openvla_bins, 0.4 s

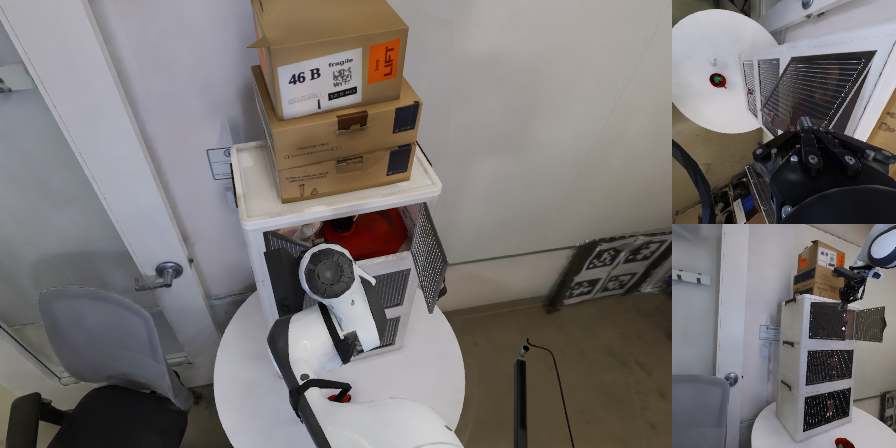R -26 93 924, -4 9 100, -24 -97 7, 1. Camera 1492, 0 -68 -73

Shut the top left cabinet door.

136 104 151 144 120 121 0
